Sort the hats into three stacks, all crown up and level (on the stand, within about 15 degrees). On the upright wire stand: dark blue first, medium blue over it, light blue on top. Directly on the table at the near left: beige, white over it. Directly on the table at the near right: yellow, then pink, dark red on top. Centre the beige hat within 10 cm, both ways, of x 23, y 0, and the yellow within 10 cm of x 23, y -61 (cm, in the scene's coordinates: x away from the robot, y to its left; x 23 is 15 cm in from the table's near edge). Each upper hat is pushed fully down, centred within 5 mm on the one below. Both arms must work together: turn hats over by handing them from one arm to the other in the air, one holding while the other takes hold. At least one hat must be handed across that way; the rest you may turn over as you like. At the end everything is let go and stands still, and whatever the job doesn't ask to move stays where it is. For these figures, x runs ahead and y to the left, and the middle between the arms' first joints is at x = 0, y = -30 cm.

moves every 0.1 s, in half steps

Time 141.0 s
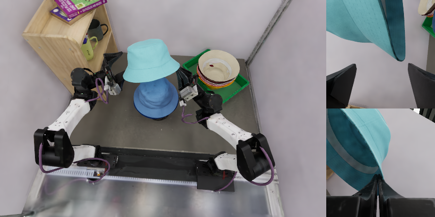C563 R510635367428447545564425513000 L458652387594485529522595479086

R506470437587544458500
R508470443574538467500
R515470455553526480500
R519472463537518491500
R522478470524512498500
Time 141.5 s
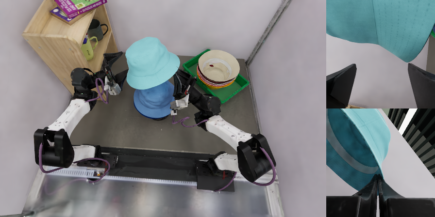C563 R508634362424448539548415480000 L458652387594485529522595479086

R520482475518508501500
R520484475514506503500
R520484475512504503500
R518482477512504503500
R515482483510502503500
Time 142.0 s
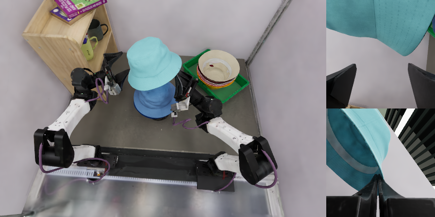C563 R510632360425446538547416475000 L458652387594485529522595479086

R510490493506502504500
hold
R498506504
R498506506
R499508508
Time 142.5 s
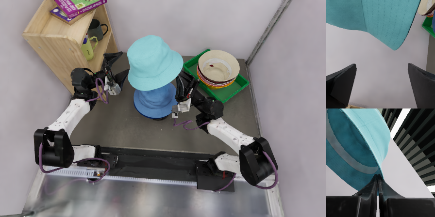C563 R510631358426444536549417472000 L458652387594485529522595479086

R499508508
R497508508
R496508506
R498508506
R498504506
R500504504
R500502504
R500502504
hold
L522490504504506494500
L545480507507510487500
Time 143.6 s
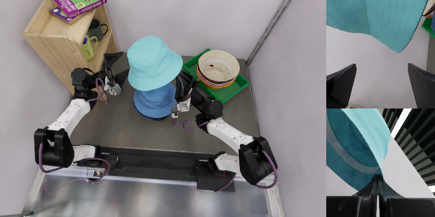C563 R510632359425445537548417473000 L459652387595484527522595478086

L561468512513514483500
L561450514515514479500
L535426510517506481500
L512414503515502485500
R502498498502500502500 L498428496513498489500
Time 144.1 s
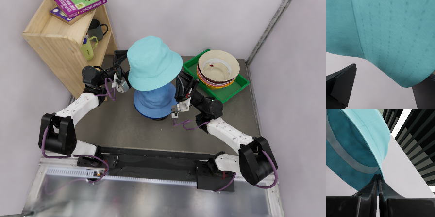C563 R510632359425445537548417473000 L470649390596478518526594480086

R502500498502500506500 L494446496510496493500
R504504496502500504514 L494466496508496497500
R505508492502500502506 L494470496508496499500
R509518489502500498507 L494476494510496505500
R507530487500500494500 L493478492515496509500
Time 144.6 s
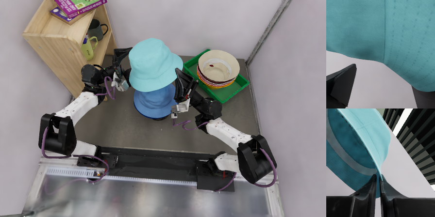C563 R510635360425446539548416474005 L470648390596478518525595481086

R505546484499498488505 L493492490519496513500
R507558483499498484500 L495502488521498515500
R505564480501498480507 L495514490521498517500
R502566478502496478505 L495526490519498517500
R496568478502494476507 L495536490519498519500
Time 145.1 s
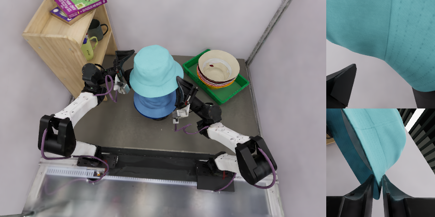C563 R511649360421456543539410480013 L470652389598485517517598489086

R497568480502494474500 L495544488517498519500
R495570480502494474507 L497542488517498519500
R495574482500494472505 L497542488517498519500
R495572484496494468523 L497542490517498519500
R495566486493496462520 L499544490517498519500
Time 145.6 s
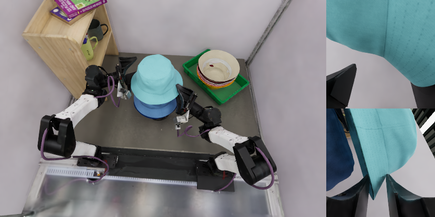C563 R512663359416470545526405484033 L470660389599495516506600496086

R489550487484496447533 L499544490515498513500
R483540487475494434521 L497542490511498507500
R477540494471494432515 L497534492508498503500
R476548502467494432500 L498524496510498501500
R478572502466494440500 L500510498510500499500
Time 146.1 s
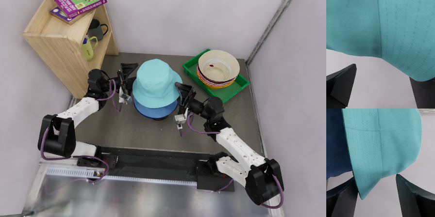C563 R511665359412501548495400493060 L470668388599500516501600499086

R484576495469494452500 L500508500510500499500
R489556491480494467500 L500502498508500499500
R491532489489494481500 L498496498508498497500
R489522489491492489500 L498488496510500497500
R489516489491492493500 L500484496510500497500
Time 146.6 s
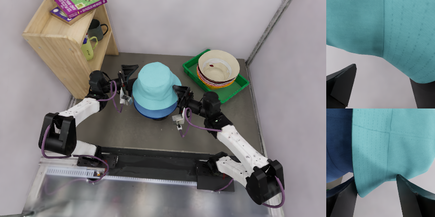C563 R511672359414518548480402502061 L470671388598500517500600498086

R489512489494492494500 L500482496512500497500
R487510489494492496500 L500482496512500497500
R489508491494492496500 L500484496510500497500
R491508491494494498500 L500488496508500497500
R494502494496494500500 L500492496
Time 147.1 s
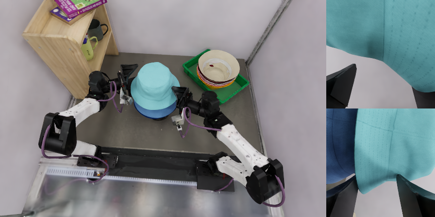C563 R511674358414523546477403505061 L469669388598498518501600503086

R496496494 L502496496
R496488496504496504500
R498480498506498504500 L502506498
R500480500508500503500 L500508498494502502500
R500480502508500503500 L500508500494500502500
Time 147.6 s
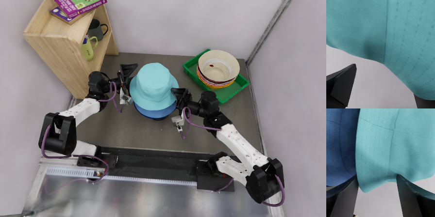C563 R510676358413525544476403507061 L470668388598497518502600505086

R500480502508500503500 L500508500
R500480502508500503500 L500506500
R500482502506502504500
R502484502506502502500
R502488502
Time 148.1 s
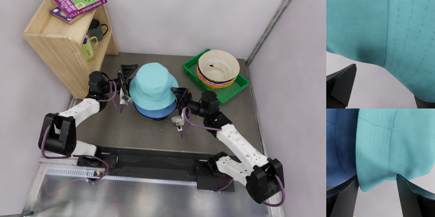C563 R510674358413523544477403505061 L470669388598499518501600501086

R502492502
R502496502 L500496500
L500494500
L500494500
L500494500
L500496502
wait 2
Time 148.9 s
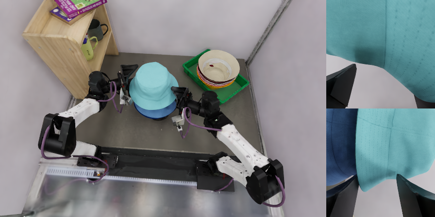C563 R510673358413522545478403504061 L469669388598499518501600502086

R502502500500500504500 L502498502502500504500
R502500498503500510500 L502498500505500508500
R504498498507500516500 L506500500509500511500
R506506496507498520500 L506498498511500515500
R506520496501498516500 L506502498509500515500
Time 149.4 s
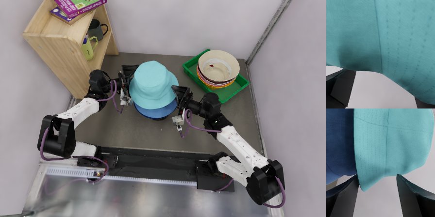C563 R510670358412513546483401497061 L470669387599503517496600506086

R502522494497496512500 L504504500507498516500
R502518496495498508500 L502506502505498512500
R502522496492498507500 L500506502503498508500
R502524496492498505500 L500508502
R502524496492498503500 L500510502
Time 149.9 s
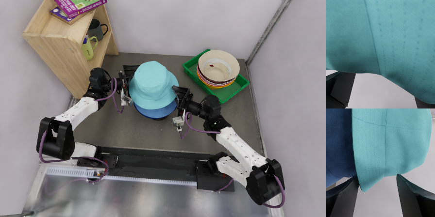C563 R510670357412509546488401496061 L471669387598508518490599509086

R502520498494498502500 L500506502
R502516498494498500500
R500512500
R500512500 L500498504
R500510500 L500496504
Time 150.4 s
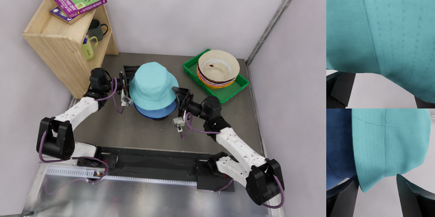C563 R510671357411508545489401497061 L471669387598509517489599508086

R500510500 L500496504
R500510502
R500510502
R500510502
R500510502
R500508502
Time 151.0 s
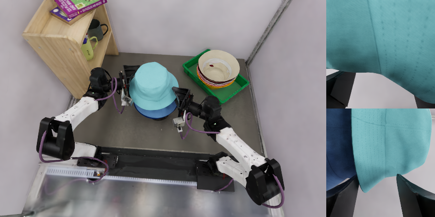C563 R510672357411509545489401497061 L471669387598509518489599509086

R500506502
R500504502
hold
hold
hold
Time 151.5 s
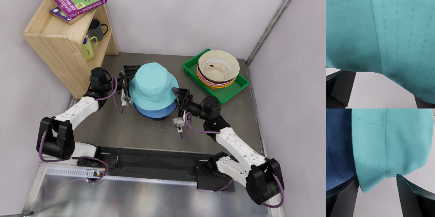C563 R510673357411510544488401499061 L471669387598509518489599509086

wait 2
R504496498502500504500 L502500498
R508496497504500506500 L506500496502500502500
R512498495507500510500 L508504495502500504500
R512494493509500513500 L510506493502500506500
R505488490511498515500 L506510496502500506500
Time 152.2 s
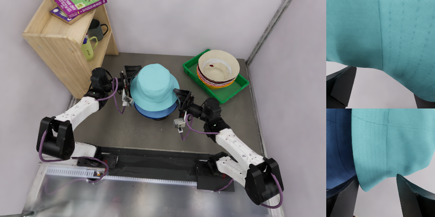C563 R512676357412509546490401500061 L472669387598509517489599510086

R501482490513496517500 L504516498
R499482492513496517500 L498522500
R500488494513496515500 L496526500
R500490496511496511500 L496530500496500502500
R500490496511496509500 L494532500
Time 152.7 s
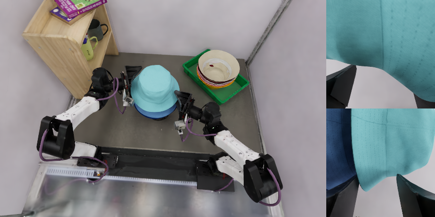C563 R512679357411503546495400497061 L472670387598510518488599511086

R500490496509496507500 L490534501496500498500
R498494494509496507500 L490538501
R498496494506498506500 L492538497494500498500
R498492494506498506500 L492532495494500498500
R498484494506498506500 L491524493494502500500
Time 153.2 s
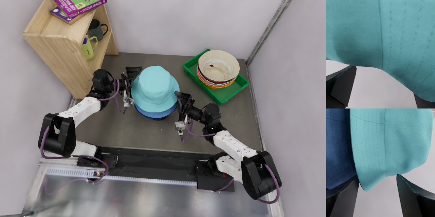C563 R513680357411501546497400495061 L472672388598509518489599512086

R498484494506498504500 L491524493494502500500
R498486494504498504500 L493526492492502501500
R498488496 L493526492492502501500
R498488496 L495524492492502501500
R498492496 L498516494494502500500
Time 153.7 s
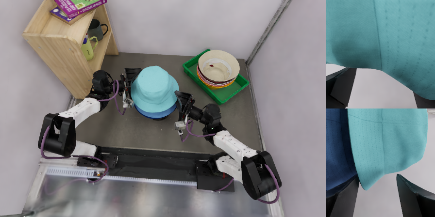C563 R513678357411499546498400494061 L471674388598509518489599510086

R498494496 L500508496
hold
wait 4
R500508500 L500506500
R500514500500500498500 L500514502498500496500
R498522500498500496500 L498520502496500494500
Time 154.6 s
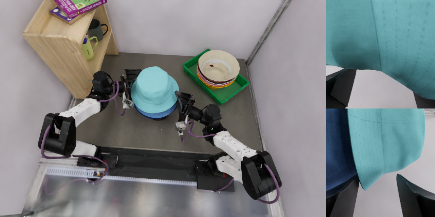C563 R513679357411498546498400493061 L471676387598509516489599508086

R498528502496500494500 L494522504497500492500
R500532504498500494500 L490516507499498490500
R502538504498500494500 L487510509501498490500
R506540500 L483510511503498492500
R512538497 L479510514506498494500
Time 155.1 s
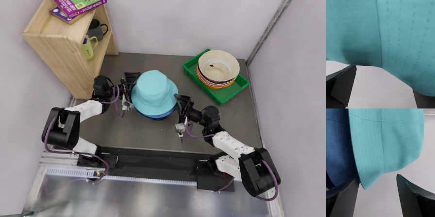C563 R513685356411502545497400497061 L469683388599506516494600503086

R520530497504502496500 L477510514506498496500
R524528496506502496500 L477512514506498498500
R527520490506500496500 L473508514506500500500
R531516486506498496500 L469506516506500500500
R529508486506498498500 L469502514
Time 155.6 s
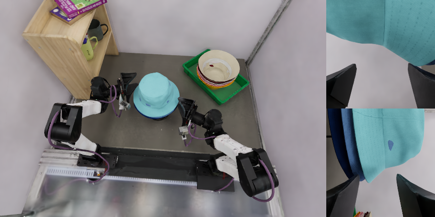C563 R518690355411502546496400498061 L464687391598504517495600503086

R525500484506498498500 L473498512
R511502487506496498500 L486492507
R505504492 L494490504
R500510496 L500492504
R502512500 L500492506
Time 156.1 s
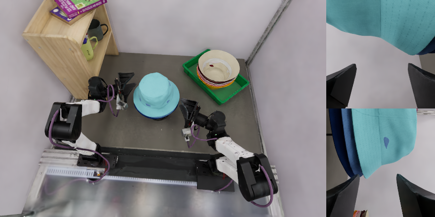C563 R520688353410500545497400495061 L462687391599504516495600504086

R502510502 L499492508
R502512502 L499492508
R502510504 L499492508
R502510502 L498490506
R502508502 L498492506
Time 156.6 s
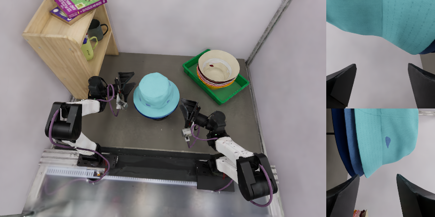C563 R520689353411501545496400494061 L462686391599504516495600505086

R500506502 L498496504
R500506500
R500506500
hold
hold
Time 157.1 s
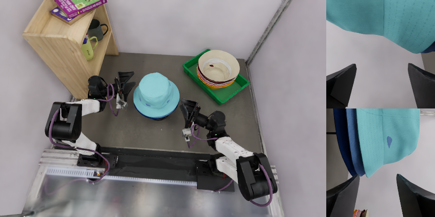C563 R520689353411502545495400494061 L461686392599504516495600506086

hold
hold
hold
hold
hold
R512478493500500500486
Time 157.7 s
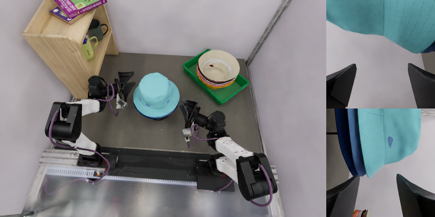C563 R521690353411502545495400495059 L461686392599504516495600506086

R523458486498502500486
R521428486480504501477
R509408491460506505486
R490406507430510507482
R481430513402516509491
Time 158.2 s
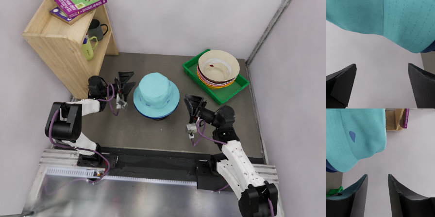C563 R523670351412503547498400503030 L461686392599504517495600505086

R475458518382522510486
R479472520372526509491
R485474517372530507485
R489466511374532507491
R474466508378532511490
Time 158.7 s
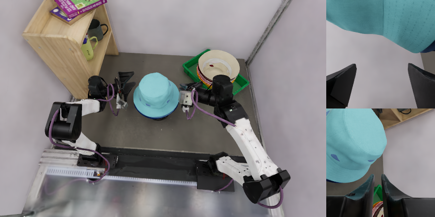C563 R517656357416530545506423563010 L461686392599504517495600505086

R460468507381534514500
R431486515391536524500
R410502526398540529500
R398512535410542532496
R395498546422544534500
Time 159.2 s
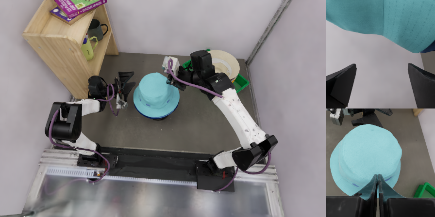C563 R501656362419547536526475593000 L461686392599504517495600505086

R419488540446538530500
R442482530466530526500
R469482516483522521500
R479480514497514518500
R481492511503508514500
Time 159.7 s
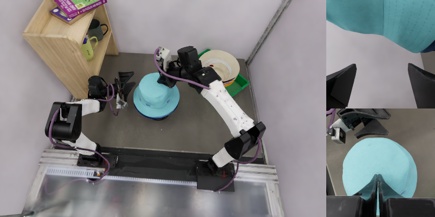C563 R493660367421549536541499591000 L461686392599504517495600505086

R484506507505506510500
R486504505507504508500
R488496505511504509500
R490506505509502507500
R490516503506502506500
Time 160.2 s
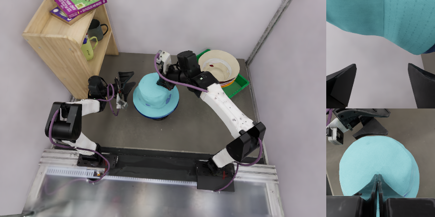C563 R492663367420546538542499591000 L461686392599504517495600505086

R490516503
R492514503
R492514503
R494514500
R494516500
R494514500
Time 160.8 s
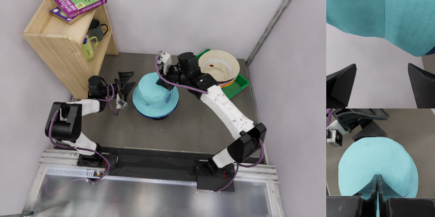C563 R492663368419543539542497590000 L461686392599504517495600505086

R494514498
R496514498
R496514498
R498514498
R498514496
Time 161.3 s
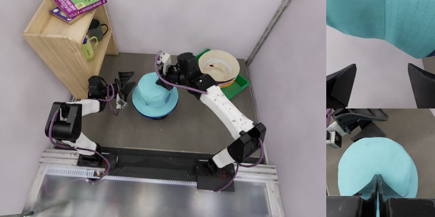C563 R491663368419543540543497590000 L461686392599504517495600505086

R498512496
R498512496
R500512496
R500512496
R500512496
R500512496
R500512496
R500512496
R500510496
R500510496
R500510496
R500502496
R500494496
R500478496
R502462494
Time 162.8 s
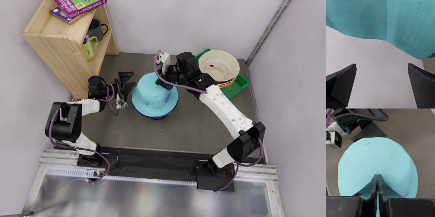C563 R490663368420544540543498590000 L461686392599504517495600505086

R507432489
R515404485
R560392464
R602382447513502509500
R649388449511522515514
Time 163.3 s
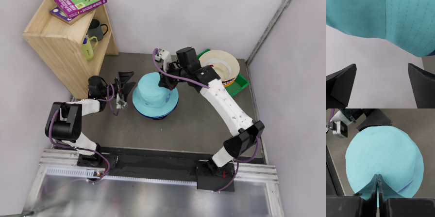C563 R497661364424555534545507589000 L461686392599504517495600505086

R678388459512542521511
R671406478506562524523
R650430497498574526513
R630450519492582529520
R629462533488588529512
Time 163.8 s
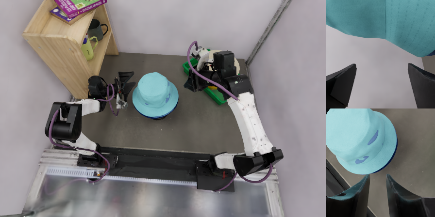C563 R527657362439556556576521562030 L461686392599504517495600505086

R625460537490592531515
R621454536492594533508
R609452532497594536508
R603454533497594540500
R595456533499594542500
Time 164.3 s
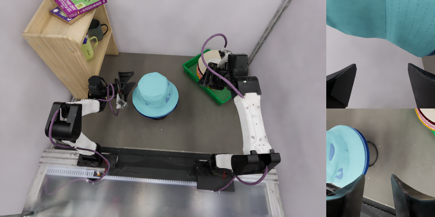C563 R547664369467564569591542505043 L461686392599504517495600505086

R591456538499594544500
R587458540499594544500
R587464544499596544500
R588476550497596544500
R586480550497596544500
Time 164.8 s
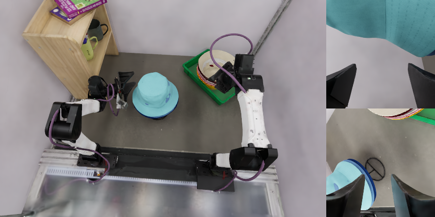C563 R561670374490573568566556450043 L461686392599504517495600505086

R578488557497596544500
R572496561499596544500
R563506568499596544500
R559512574501598542500
R556522580506584534500
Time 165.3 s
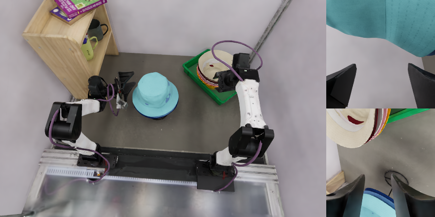C563 R569684383503585552513552415043 L461686392599504517495600505086

R552528585510570527500
R548526589519548515500
R547522593526532504500
R544504589532520496500
R542486585534514494500
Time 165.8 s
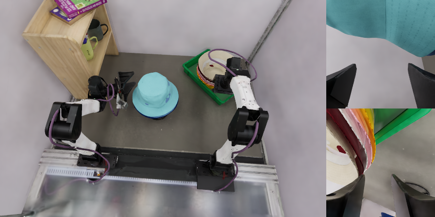C563 R572703391506590543488543411043 L461686392599504517495600505086

R539458571535510491500
R536442558535508491500
R535434548533508492500
R535432546533506492500
R535432546531506492500
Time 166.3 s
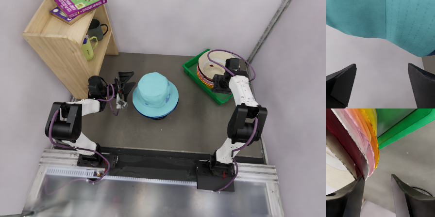C563 R573705393506590544487544411043 L461686392599504517495600505086

R535432544531506492500
R531432544531506492500
R527436540529506490500
R521442535526504492500
R508452526520500493500
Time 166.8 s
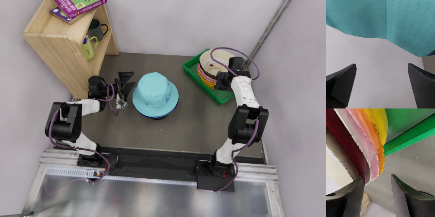C563 R577701397510585551486552416043 L461686392599504517495600505086

R499462516514498497500
R497474510508498499500
R494492502
R494502498
R494506496
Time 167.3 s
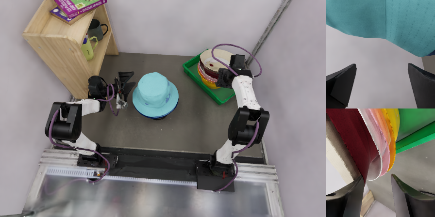C563 R578696399511582556486558419043 L461686392599504517495600506086

R494506496
R494506496
R494506496
R494506496
R496506496
R496506496
R498506496
R496506496
R498506496
R498504498
R498504498
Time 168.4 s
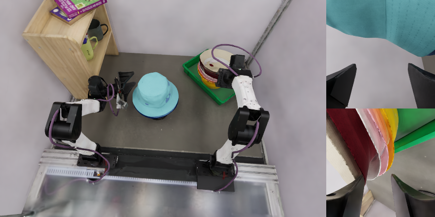C563 R577697399511582556486557419043 L461686392599504517495600506086

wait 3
R500512494
R499520488
R497528482
R496536478
R494530474
R496522476
